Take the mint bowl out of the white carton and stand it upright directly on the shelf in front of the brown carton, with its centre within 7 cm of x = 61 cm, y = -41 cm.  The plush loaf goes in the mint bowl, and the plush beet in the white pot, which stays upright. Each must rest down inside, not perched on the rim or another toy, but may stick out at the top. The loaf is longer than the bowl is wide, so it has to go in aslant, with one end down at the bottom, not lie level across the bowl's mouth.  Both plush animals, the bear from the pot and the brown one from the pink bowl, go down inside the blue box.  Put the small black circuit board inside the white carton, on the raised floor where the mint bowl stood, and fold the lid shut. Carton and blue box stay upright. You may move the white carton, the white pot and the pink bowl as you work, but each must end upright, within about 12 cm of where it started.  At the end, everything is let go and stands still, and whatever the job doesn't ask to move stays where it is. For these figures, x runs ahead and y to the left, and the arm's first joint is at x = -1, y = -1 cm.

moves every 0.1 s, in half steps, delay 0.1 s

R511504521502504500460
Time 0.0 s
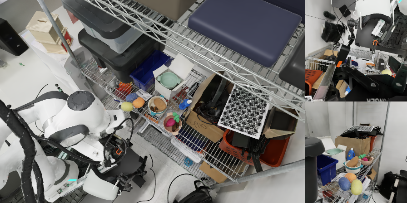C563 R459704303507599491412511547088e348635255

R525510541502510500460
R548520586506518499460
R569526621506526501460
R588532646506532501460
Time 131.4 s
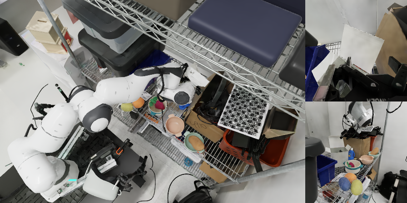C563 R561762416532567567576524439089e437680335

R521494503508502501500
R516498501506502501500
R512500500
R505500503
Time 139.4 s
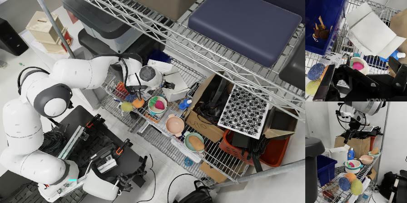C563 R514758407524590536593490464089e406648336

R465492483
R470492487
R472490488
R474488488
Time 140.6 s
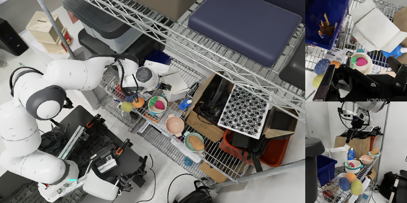C563 R509756404521591536593493463089e404644333

R505502503
R507502503
R507502503
R507502503
R507502503
R505502503
R505502503
R505502503
R504502501
R504502501
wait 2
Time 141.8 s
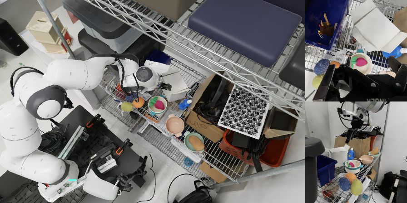C563 R510757404521591536593492464089e404645333

hold
hold
hold
hold
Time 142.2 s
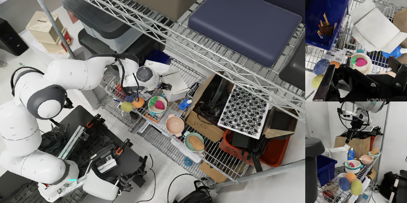C563 R510757404521591536593492464089e404645333

hold
hold
hold
hold
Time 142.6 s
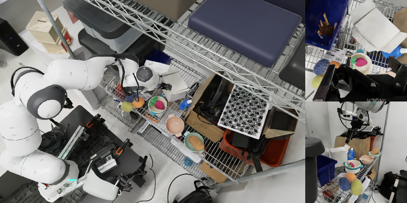C563 R510757404521591536593492464089e404645333

hold
hold
hold
hold
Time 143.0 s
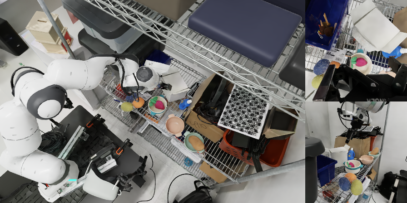C563 R510757404521591536593492464089e404645333

done
